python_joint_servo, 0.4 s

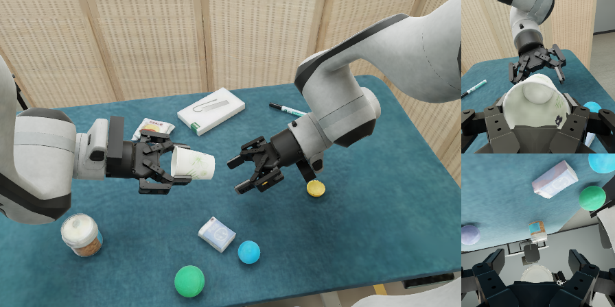R joints -34 24 35 -132 56 115 4, 435 -48 143, -23 88 -43, -96 -14 23, 80. L joints -30 7 34 -146 -86 104 115, 432 59 198, 10 -94 -31, -99 -6 -14, 64. Camera -29 -12 771, 65 -4 -76, -6 -100 0
right.servo_j([-0.601, 0.413, 0.615, -2.308, 0.971, 2.011, 0.073])
right.gripper.move(0.080)
left.servo_j([-0.531, 0.119, 0.587, -2.555, -1.498, 1.816, 2.005])
left.gripper.move(0.064)

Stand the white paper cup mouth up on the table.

right.servo_j([-0.515, 0.301, 0.572, -2.320, 0.811, 2.190, 0.225])
right.gripper.move(0.052)
left.servo_j([-0.581, -0.015, 0.557, -2.581, -1.282, 2.155, 1.809])
